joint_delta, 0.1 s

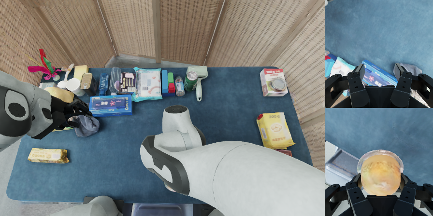R joints 34 -2 3 -156 20 121 -60, 169 -47 92, -58 -7 -81, 51 -81 -29, 63. L joints 23 -39 -2 -158 -22 116 132, 325 301 274, 9 -30 -95, -56 77 -30, 55. Camera 152 -11 852, 39 5 -92, 9 -100 -2

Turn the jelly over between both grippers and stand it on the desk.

R465552461629525294348487 L436390458453499499510499
